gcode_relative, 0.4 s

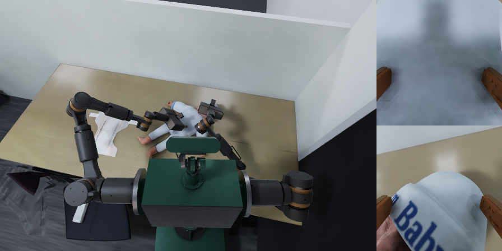R 577 -120 116, 76 -9 -65, -26 -95 -17, 72. L 469 56 96, 31 -56 -77, -85 -53 4, 72. Camera -148 8 1141, 49 1 -87, 1 -100 0

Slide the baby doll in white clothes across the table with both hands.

T1 G91 G1 X-10.6 Y-16.9 Z-0.4 A0.4 B2.4 C-3.0 S72.0
T2 G91 G1 X-1.6 Y-11.5 Z-0.1 A0.1 B0.1 C-3.3 S72.0
